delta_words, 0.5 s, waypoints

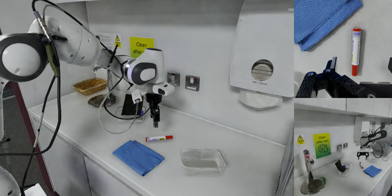R 23 483 762, 0 100 -1, -13 1 99, 87. Camera 584, -1 42 91, 100 2 0

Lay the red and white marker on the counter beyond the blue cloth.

done
